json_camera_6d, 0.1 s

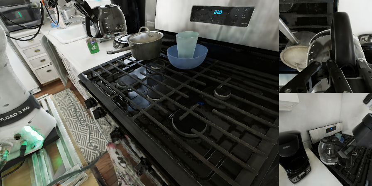R -215 -344 671, 52 46 71, -58 -42 70, 29. Camera 367, -13 -78 -62
{"arm": {"position": [-0.215, -0.344, 0.671], "rotation": [-0.626, 0.778, -0.045, -0.577, -0.424, 0.699], "gripper": 0.029}}

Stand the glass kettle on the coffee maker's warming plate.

{"arm": {"position": [-0.215, -0.374, 0.722], "rotation": [-0.564, 0.823, -0.069, -0.661, -0.400, 0.635], "gripper": 0.000}}
